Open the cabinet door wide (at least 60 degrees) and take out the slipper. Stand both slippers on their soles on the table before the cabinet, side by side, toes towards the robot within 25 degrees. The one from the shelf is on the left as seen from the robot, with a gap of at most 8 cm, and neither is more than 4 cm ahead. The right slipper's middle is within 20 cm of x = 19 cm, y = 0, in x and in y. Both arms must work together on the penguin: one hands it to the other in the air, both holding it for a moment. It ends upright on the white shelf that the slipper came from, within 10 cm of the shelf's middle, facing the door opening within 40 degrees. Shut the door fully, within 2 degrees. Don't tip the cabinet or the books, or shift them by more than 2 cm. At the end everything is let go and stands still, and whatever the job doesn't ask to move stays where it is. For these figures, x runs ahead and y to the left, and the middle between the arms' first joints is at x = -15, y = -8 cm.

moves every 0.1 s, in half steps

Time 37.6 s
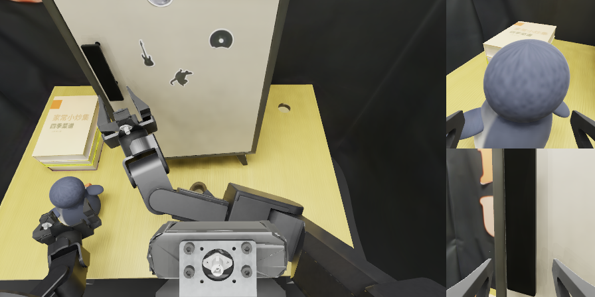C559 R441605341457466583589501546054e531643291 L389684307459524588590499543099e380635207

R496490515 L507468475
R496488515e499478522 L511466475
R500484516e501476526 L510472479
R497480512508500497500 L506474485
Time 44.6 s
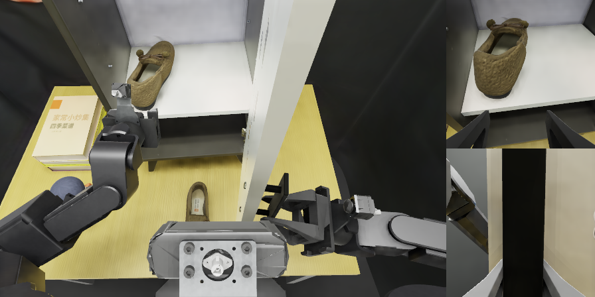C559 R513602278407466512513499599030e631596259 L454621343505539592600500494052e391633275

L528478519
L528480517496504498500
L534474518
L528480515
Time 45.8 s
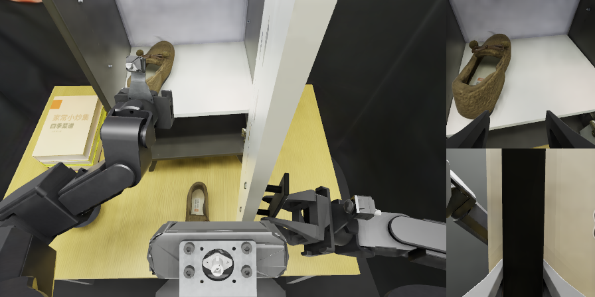C559 R513602278407466512513500599030e631597258 L463612348508540591600500491052e397628287

L506506503
L506506503
L506504503
L506506503
L504500504
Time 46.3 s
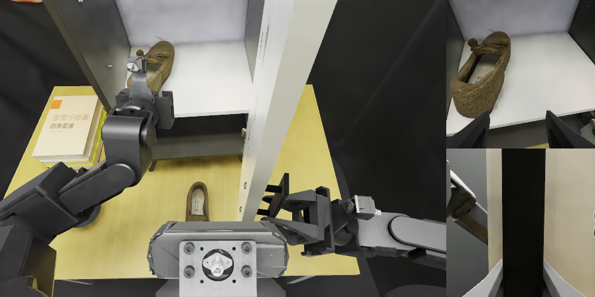C559 R513602278407466512513500599030e631597258 L463613348508541591600500491052e397628287

hold
hold
hold
hold
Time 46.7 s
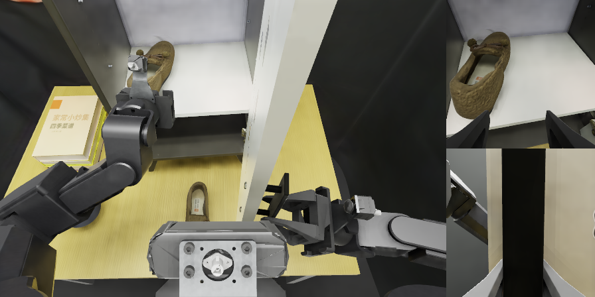C559 R513602278407466512513500599030e631597258 L463613348509542591600500491052e397627288

hold
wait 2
L492504517492504501500
L484506534486506502500
L463494561484502504500
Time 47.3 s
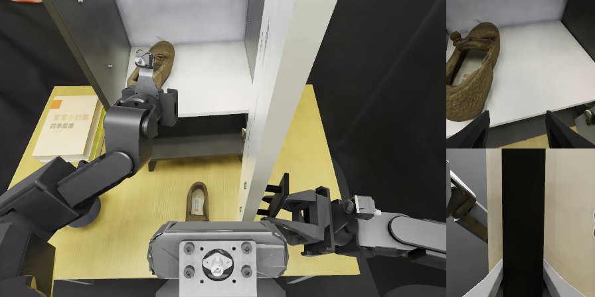C559 R513602278407466512513500599030e631597258 L465616351516551584598499482052e397625289

L456496572478502505500
L458490557491496505500
L464496553489498505500e478452515
L474506549482504504500e478446517
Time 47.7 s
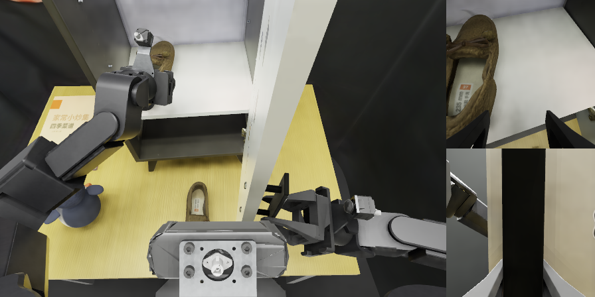C559 R513602278407466512513500599030e631597258 L463616361519562576597498477052e394618292

L459492559489498509500
L472502534493496505500
L475506525492498503500
L481506524492502503500e486472504
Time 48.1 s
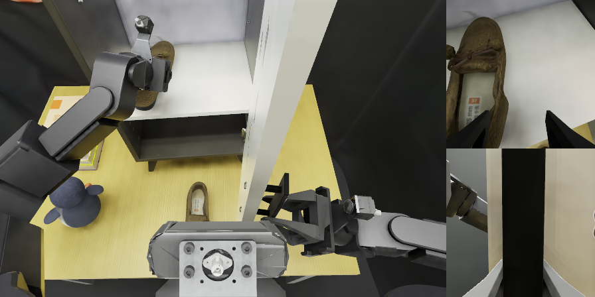C559 R513602278407466512513500599030e631597258 L460616368519568571597499474052e393612294

L473500529494498503500e487466506
L471498524496498504500
L478508519494498503500
L480508516494498503500
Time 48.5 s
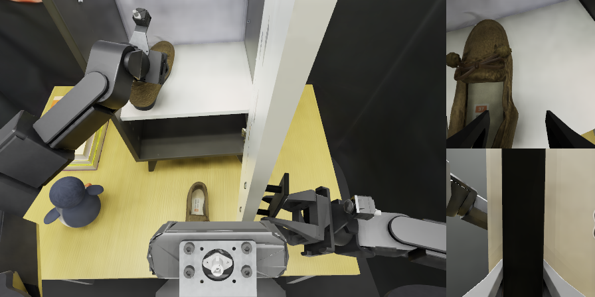C559 R513602278407466512513500599030e631597258 L458616372519571568596499474052e392608296

L482502518494500503500e490472503
L486500516e490470503
L478498515498498504500
L479504507
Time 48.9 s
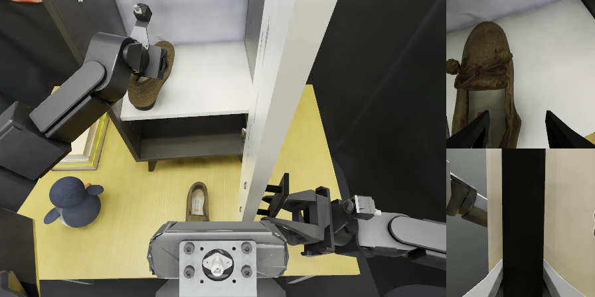C559 R513602278407466512513500599030e631597258 L458616375520573566596499472052e391604297

L482504504
L484502502
L486502502
L486502502
L486502500
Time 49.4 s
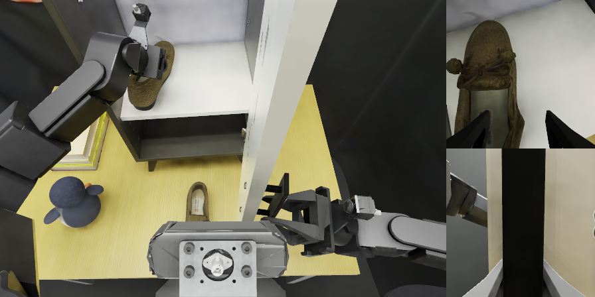C559 R513602278407466512513500599030e631597258 L457617375519573566596499472052e391604297

L490502499
L494502501
L500500500
hold
L500508502492500503500
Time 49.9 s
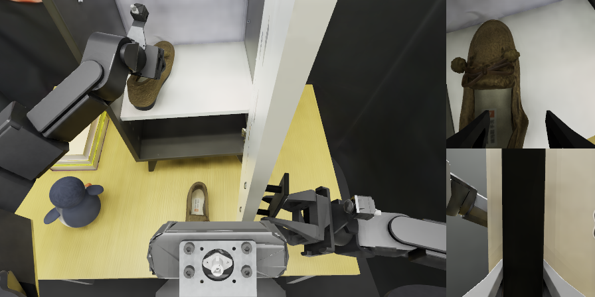C559 R513602278407466512513500599030e631597258 L456617375519574565596500473052e391603297

L501514506484500504500
L503520512477500507500
L508524513473500507500e522460532
L514534512477500507500e522462530
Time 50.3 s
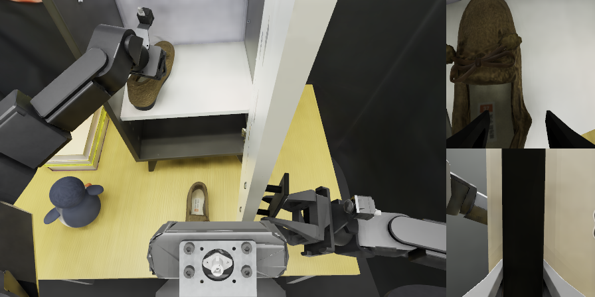C559 R513602278407466512513500599030e631597258 L455623376515584551596499473052e393599300

L503532512485498508500
L507534505484500504500
L512520503492502501500
L513514507e507478511
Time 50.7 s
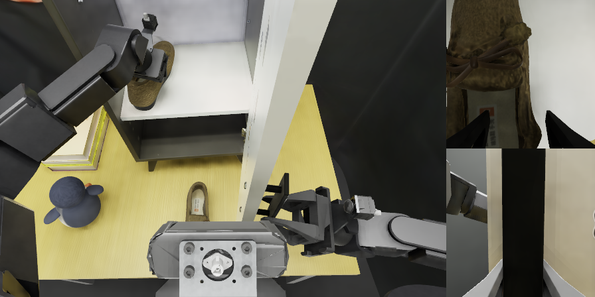C559 R513602278407466512513500599030e631597258 L455628377513589544596499473052e395596302

L513514505498502500500e505474509
L499512506499500506500
L495512507
L501510506
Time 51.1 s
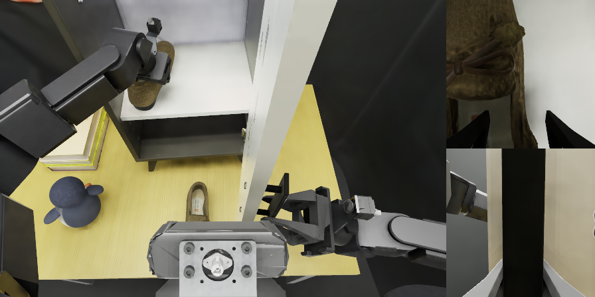C559 R513602278407466512513500599030e631597258 L456630378512589544596500473052e395594303

L502516504498500500500e505488505
L504518502e505484505
L498506502
L496502500
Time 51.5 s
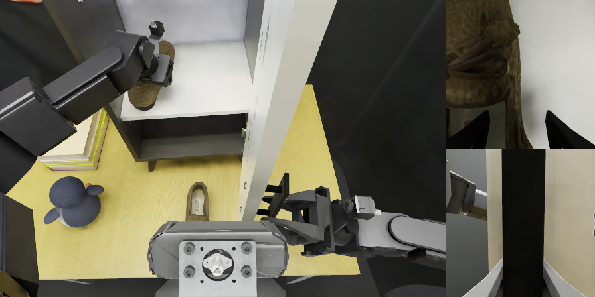C559 R513602278407466512513500599030e631597258 L457633378513589543596500472052e396592304

hold
hold
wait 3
L498502500498498500460
L500502500498500500460
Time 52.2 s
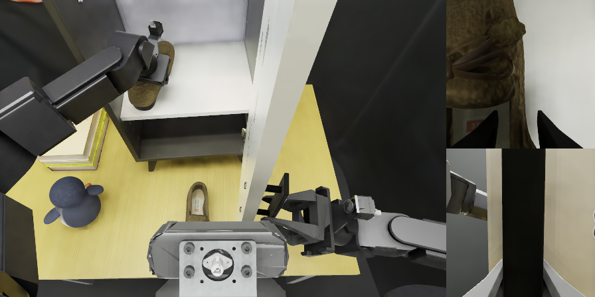C559 R513602278407466512513500599030e631597258 L456633378512590543596500473036e396592304

L502498500500502500464
L504498502500500500476
L502498500500500500476
L504498502502502500476
L504498502
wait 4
L514476486
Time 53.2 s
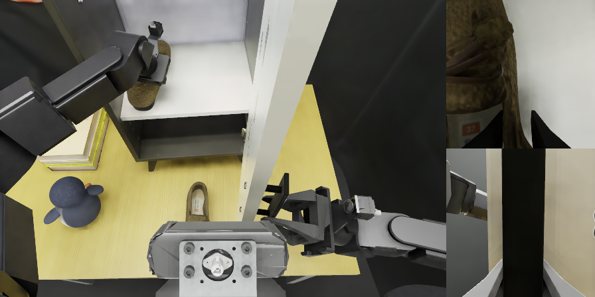C559 R513602278407466512513500599030e631597258 L456633378512590542596500474024e395592304

L527454475
L535446456510512497490
L533450442516522496490
L515468442514518498490e463480476
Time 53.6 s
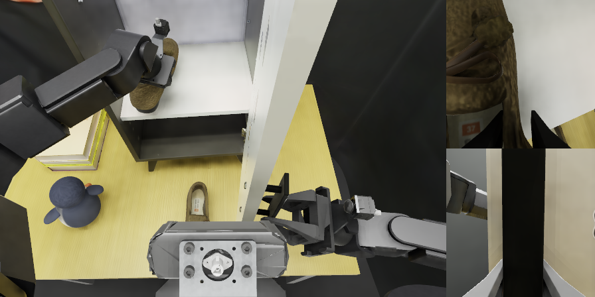C559 R513602278407466512513500599030e631597258 L461625369516588545594500466025e393589302

L501486439516522496490e451488463
L501498427516532498490
L499506444508522499490
L499520442504522498490
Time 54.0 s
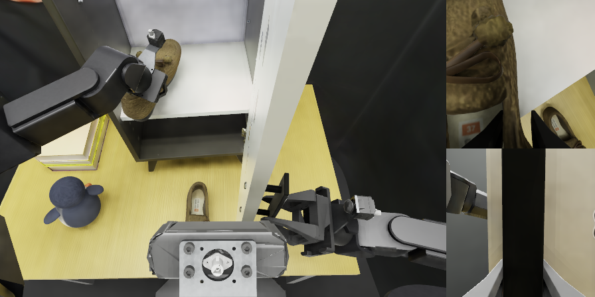C559 R513602278407466512513500599030e631597258 L461624359525583551587504451025e383588294

L505518437510532497490
L493524422510536497490
L489528427510534497490
L492528430508534497490
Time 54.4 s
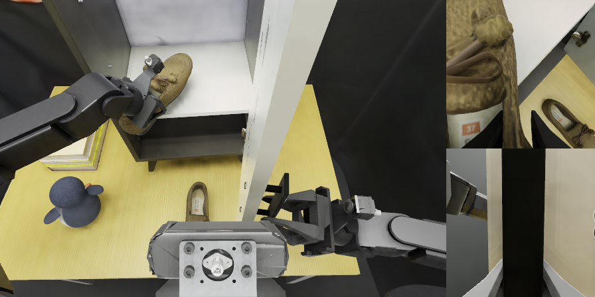C559 R513602278407466512513500599030e631597258 L461628347540578549571508430025e375590285

L492530432506536497490
L491534437504536500490
L487540441504534502490e472510453
L487542445504534502490e477510458
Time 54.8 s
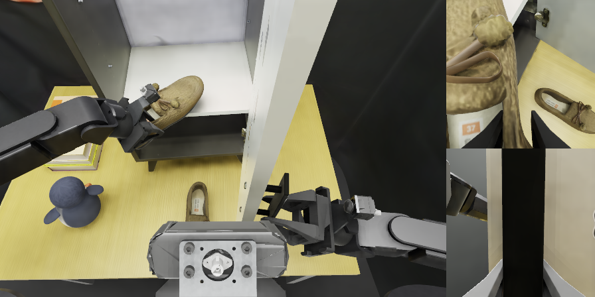C559 R513602278407466512513500599030e631597258 L461633334554575539548511413025e369589276

L488544447502534500490
L481538460504532502490
L478544464502530502490
L478550464500532504490
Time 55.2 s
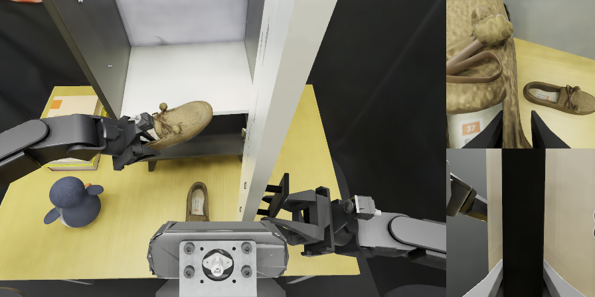C559 R513602278407466512513500599030e631597258 L460639325564573526522516404025e366589271

L479552462498532504490
L480550468500532504490
L480552468498532504490
L481552472498532504490
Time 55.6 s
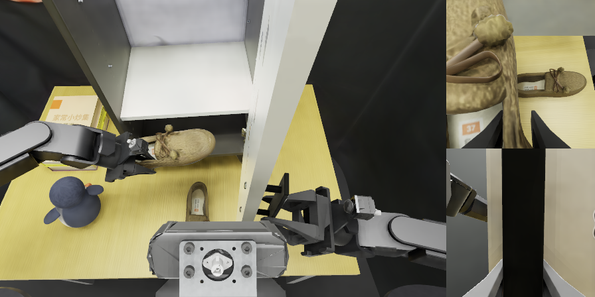C559 R513602278407466512513500599030e631597258 L457647317566574510494518402025e366590271

L485552474498532504490
L493550475496534502490
L497550474498536502490
L495552478498534504490e518540518
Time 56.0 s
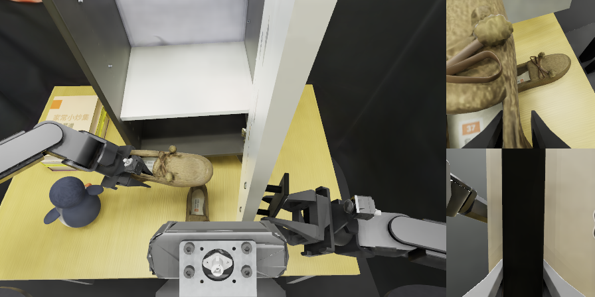C559 R513602278407466512513500599030e631597258 L453657312563577492466518408025e368593274

L495550476496534504490e520542516
L500546484498534502490
L499542488500534502490
L498544484498534502490
